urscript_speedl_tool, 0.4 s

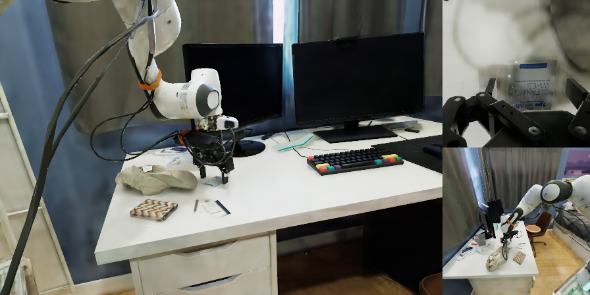R -52 364 848, -1 100 -2, -78 0 63, 87. Camera 371, -2 29 96, 100 8 0

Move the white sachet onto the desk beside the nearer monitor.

speedl(in_tool([0.000, 0.001, 0.000, 0.00, 0.00, 0.00]), a=5)
rq_move(1)
